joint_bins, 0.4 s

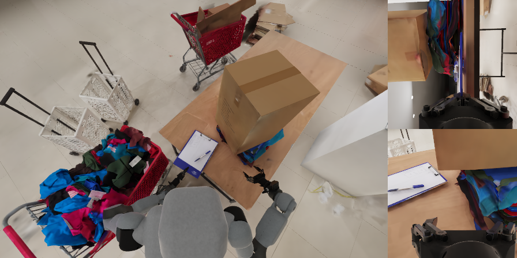R joints 83 -73 -87 116 5 -30 -79, 295 -443 154, 74 33 -59, 40 -92 -3, 89. L joints 50 -51 49 -85 54 20 -44, 368 -18 11, 72 -69 3, 3 -2 -100, 2. Camera 61 -41 1284, 45 -3 -89, -6 -100 0

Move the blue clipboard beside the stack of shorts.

128 128 128 128 128 128 128 255 125 129 133 127 142 114 130 0
